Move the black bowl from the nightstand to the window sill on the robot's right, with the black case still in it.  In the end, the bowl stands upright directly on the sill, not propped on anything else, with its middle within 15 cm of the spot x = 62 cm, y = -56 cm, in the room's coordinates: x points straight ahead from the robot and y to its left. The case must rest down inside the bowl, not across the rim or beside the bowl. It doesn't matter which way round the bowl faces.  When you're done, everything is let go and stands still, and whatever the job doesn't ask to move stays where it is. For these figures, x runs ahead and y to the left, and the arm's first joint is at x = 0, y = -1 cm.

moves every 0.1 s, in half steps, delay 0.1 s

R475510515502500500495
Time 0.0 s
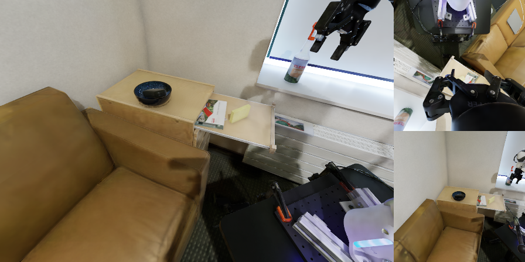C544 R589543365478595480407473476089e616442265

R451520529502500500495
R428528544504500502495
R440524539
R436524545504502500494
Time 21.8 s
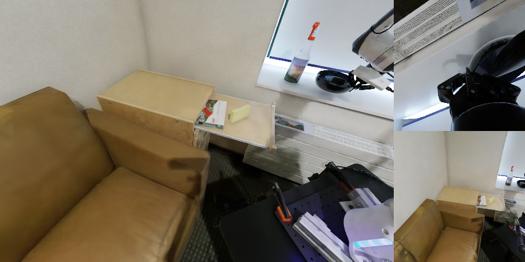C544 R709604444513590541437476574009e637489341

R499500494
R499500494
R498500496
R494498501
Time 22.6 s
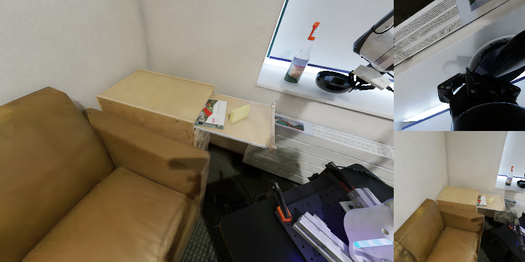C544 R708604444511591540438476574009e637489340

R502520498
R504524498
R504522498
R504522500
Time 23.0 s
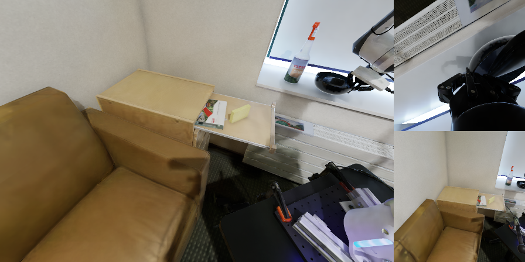C544 R708606444510591539438475574009e638490340

R506522501
R506522503
R509524505
R511526505
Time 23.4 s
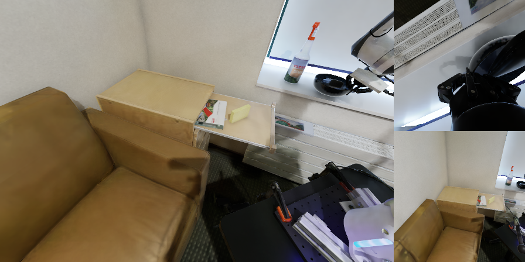C544 R707608443510592539438475575009e638491341

R511530505
R508536503
R508542501501498494492
R508546499499498494492
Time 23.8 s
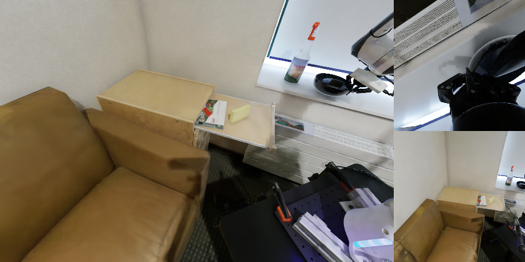C544 R708608444509591539438474575009e639491341

R500500500500500500492
hold
hold
hold
R500500498500500500532
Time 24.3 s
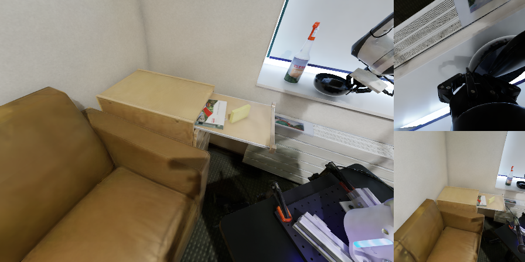C544 R708608444509591540438474574009e639492341

R500500498500500500532
R500498496500500500531
R497506490498500500521
R494500481496500500512
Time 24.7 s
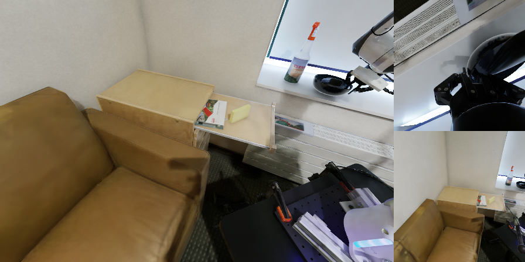C544 R708606446509591541439473574033e639491340

R493488473
R488458463
R483434456
R478414448
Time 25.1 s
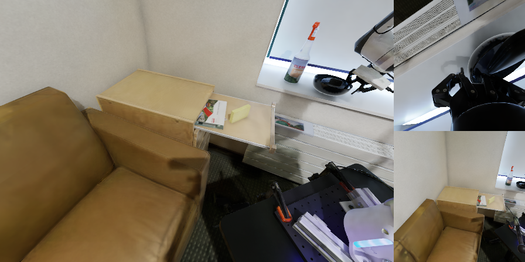C544 R709604444510591540439474575041e638489339

R475406440
R473414440496498500540
R473426440496498500540
R477456450496496500540
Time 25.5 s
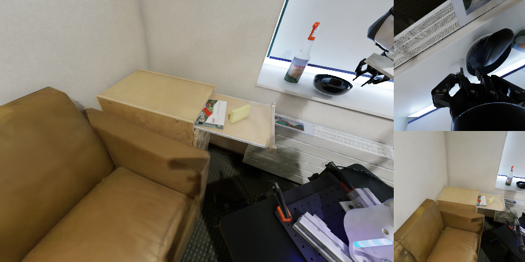C544 R708589440510591541440472575047e635478335

R480482462496496498537
R485500471496496498528
R490510479496496496519
R492512483496494496509
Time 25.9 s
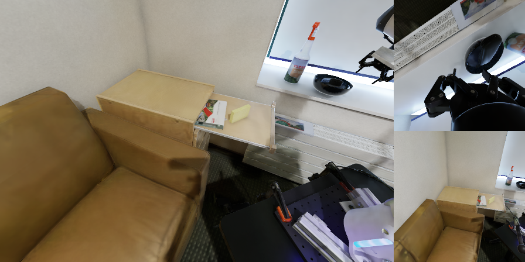C544 R706584436509591541441471575084e634473331

R495508487496494496500
R497504490498496496500
R499500494
R502496498
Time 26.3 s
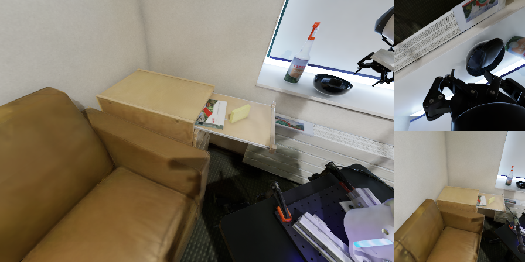C544 R705586435508591540439473575089e633472331

R504496500
R504498500
R504500502
hold
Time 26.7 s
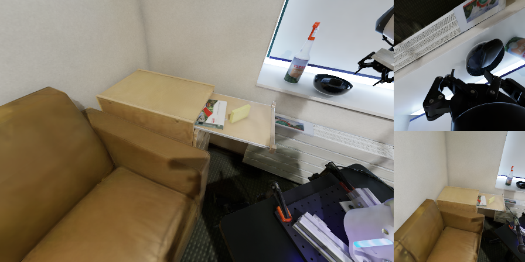C544 R705585434508591540439473574089e633472330

hold
hold
hold
hold
